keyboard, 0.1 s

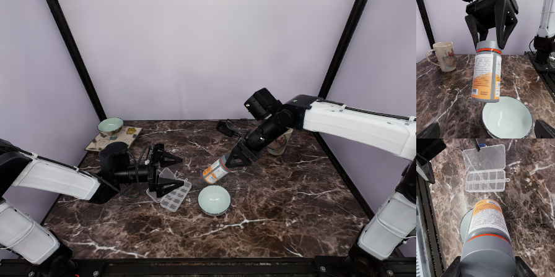R 68 451 425, -63 77 1, 34 27 90, 50. L -96 484 409, 98 10 15, 15 0 -99, 92. Camera 655, -1 65 76, 100 1 0

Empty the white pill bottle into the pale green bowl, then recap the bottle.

R> a3 f1 s1 q1 j1 x11 L> x1
